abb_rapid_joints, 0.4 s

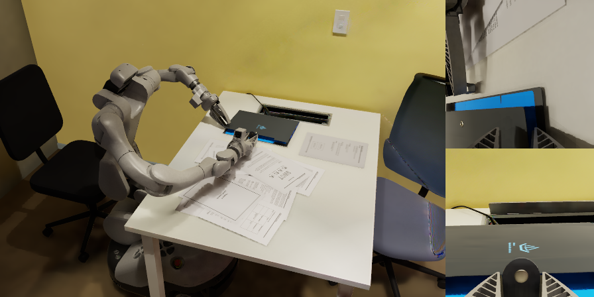R joints -4 -29 -92 -96 64 1 15, 464 306 37, 9 98 -19, 100 -9 0, 32. L joints 140 18 -72 -141 10 -34 -48, 302 382 37, 78 -28 -57, -56 10 -82, 25. Camera 932 -1404 1175, -28 78 -56, 94 34 0
T_ROB_R: MoveAbsJ [-4.3,-29.2,-92.2,-95.7,64.1,1.1,15.2], vmax, fine, tool0;
T_ROB_R: g_MoveTo 32.0;
T_ROB_L: MoveAbsJ [139.6,18.0,-72.2,-141.3,9.7,-34.5,-47.9], vmax, fine, tool0;
T_ROB_L: g_MoveTo 25.4;

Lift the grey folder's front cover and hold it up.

T_ROB_R: g_MoveTo 24.4;
T_ROB_L: MoveAbsJ [130.7,5.7,-65.4,-130.3,16.6,-53.0,-34.8], vmax, fine, tool0;
T_ROB_L: g_MoveTo 26.0;
